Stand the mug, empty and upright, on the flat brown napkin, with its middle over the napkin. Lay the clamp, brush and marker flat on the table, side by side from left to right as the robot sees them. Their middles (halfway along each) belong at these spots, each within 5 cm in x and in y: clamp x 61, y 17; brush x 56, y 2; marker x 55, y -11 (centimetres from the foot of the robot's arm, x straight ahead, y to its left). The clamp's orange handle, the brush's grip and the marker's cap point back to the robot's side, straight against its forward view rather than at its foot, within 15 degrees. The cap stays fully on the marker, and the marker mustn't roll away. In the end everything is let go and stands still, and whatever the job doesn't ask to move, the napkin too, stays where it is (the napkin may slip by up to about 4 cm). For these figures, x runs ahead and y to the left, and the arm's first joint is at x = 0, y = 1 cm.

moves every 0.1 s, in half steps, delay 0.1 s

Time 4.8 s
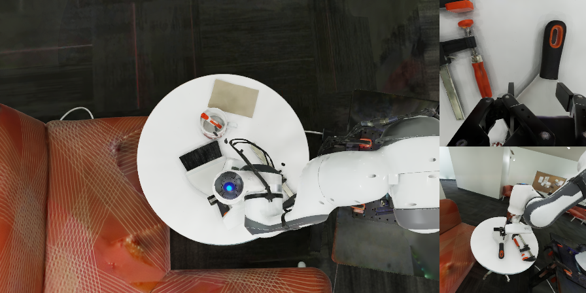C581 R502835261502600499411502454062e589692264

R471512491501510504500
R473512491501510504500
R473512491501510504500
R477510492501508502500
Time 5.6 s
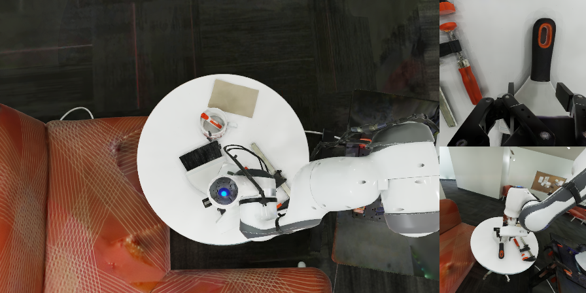C581 R498838259501600500409501458062e586695262

R490498499
R492498500
R494500499
hold
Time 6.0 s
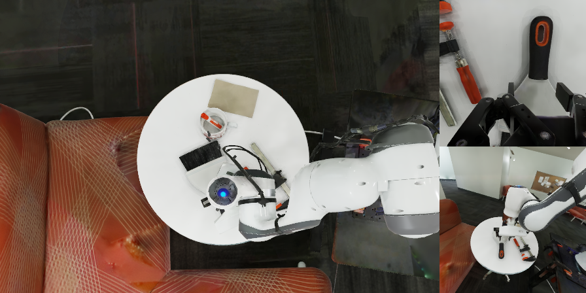C581 R497838259501600501409501459062e585695262

hold
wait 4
R498498493
R495498488498498500500
R494496484
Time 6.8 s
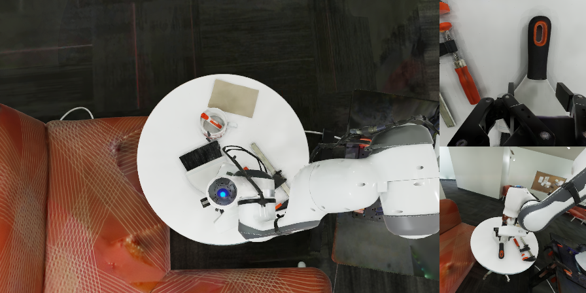C581 R497838259500600501408501460062e585696262

R493496480498496500500
R495496478
R495496478
R498498485
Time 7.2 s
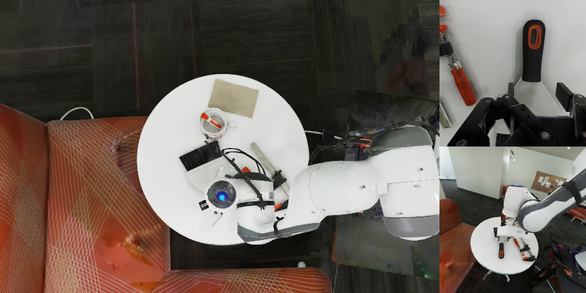C581 R495838256499600500409500459062e585696261

R501500490
R503500495
R505500495
R505498495
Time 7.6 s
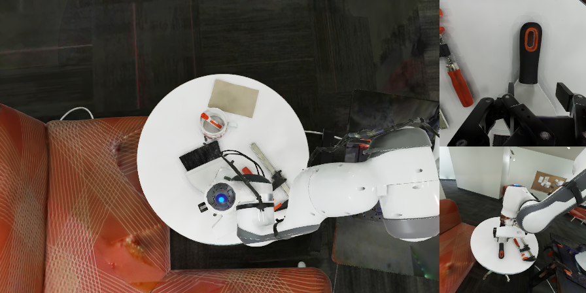C581 R495838255499600500409499458062e585696260

R505498495
R505498497
R504498499
hold
hold
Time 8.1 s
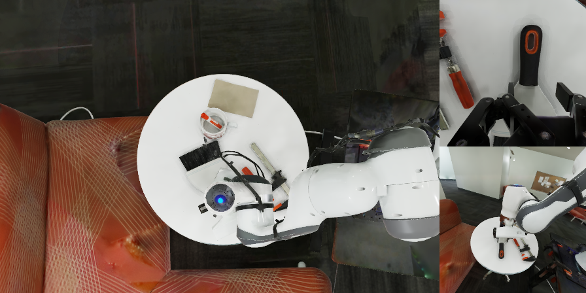C581 R495838254500600500409500458062e585696260

hold
hold
hold
hold
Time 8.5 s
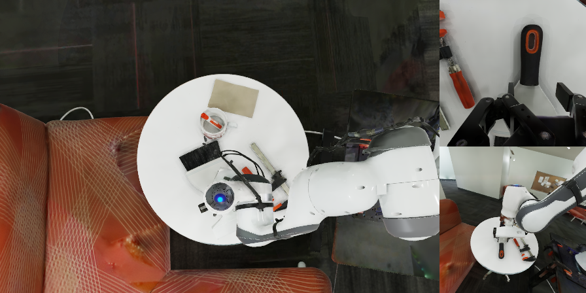C581 R495838255501600500409500458062e585697261

hold
R500518500
R500540498
R500556498
R496568499
R490566499
R485560500500502506500
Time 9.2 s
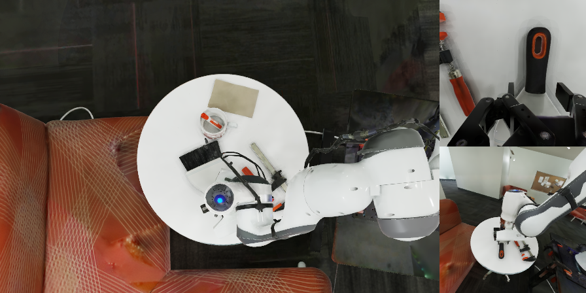C581 R497844255503600500409503458062e583699260

R484554500500502506500
R484548500500502506500
R482534499500500506500
R484524498500500506500
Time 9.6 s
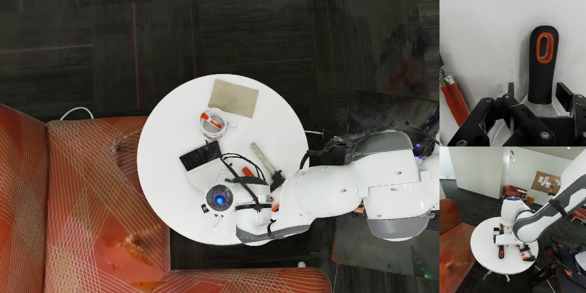C581 R497851255504600500409503459062e579703260

R484514498500500508460
R484508498500500508460
R486508498500500506460
R488508499500500506460
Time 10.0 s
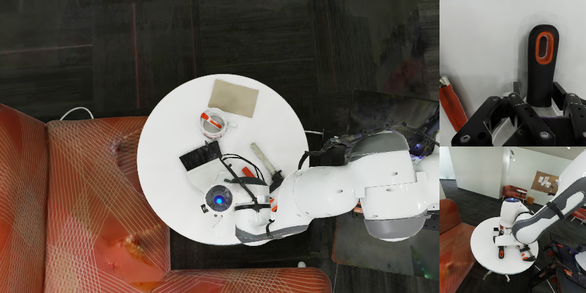C581 R497852255503600500409503459044e578705260

R492508500501500504460
R494506500501500504465
R498506500500500502465
R500506500500500502465
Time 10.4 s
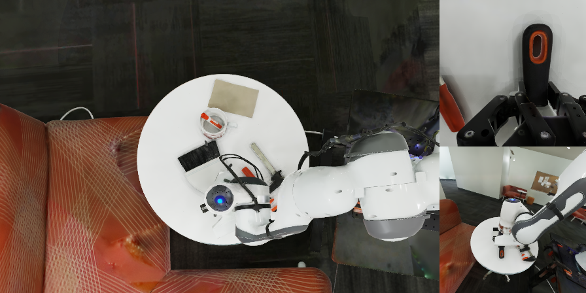C581 R495852254501600500409501459035e578705260

R502506500
R504506501
R504506501
R504506501
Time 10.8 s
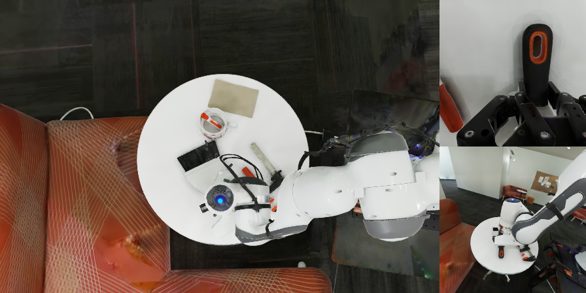C581 R495852254500600500409500459035e578705260

R504482501
R504456501
R504432501
R506408501
R508414500
R518428503
R524448504501500494490
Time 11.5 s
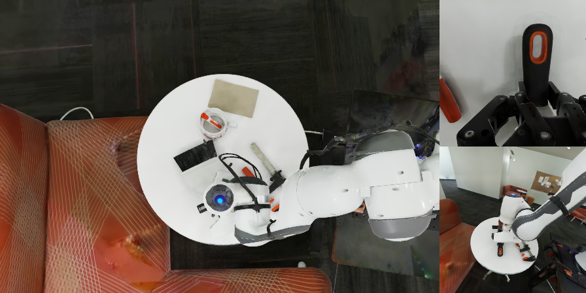C581 R492846254497600499409497459035e580702260

R525462506502500492490
R523470506502500492490
R521470505502500492490
R517470506
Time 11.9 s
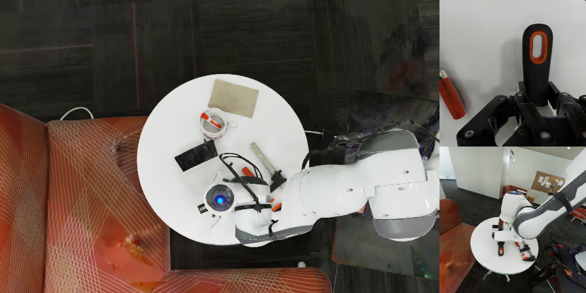C581 R494844254499600499409499459035e582700260

R511476505
R507486504
R503496503
R501504502
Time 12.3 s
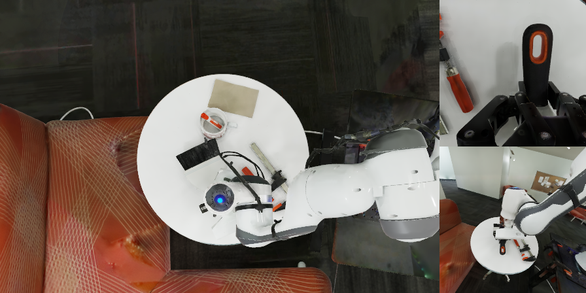C581 R495840254501600500409501459035e584698260

R498506500
R496506499
R494504499
R494504500
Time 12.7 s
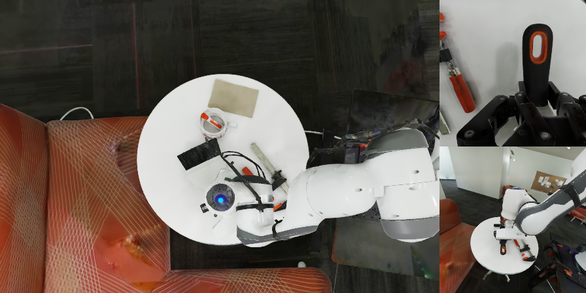C581 R496840254501600500409501459035e584697260

R494504500
R494504500
R494504500
R494504500
R494504500
R494504500
R494504500
R494502500
R496502501
hold
